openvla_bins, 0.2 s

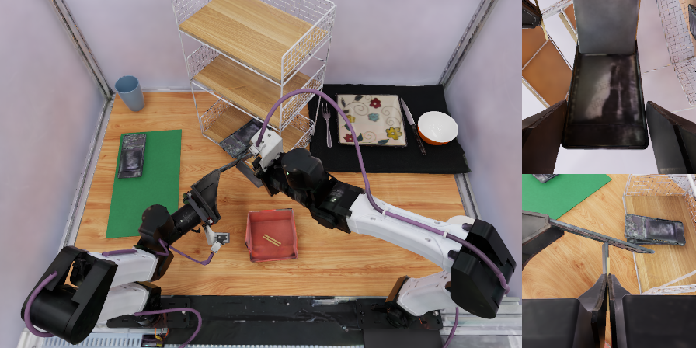R -9 -14 859, -66 -41 63, 67 -69 25, 2. L -114 14 908, 75 -57 34, -28 20 94, 75. Camera 971, -2 -51 -86

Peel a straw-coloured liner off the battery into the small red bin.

143 149 130 115 133 118 0 128 128 128 128 128 128 101
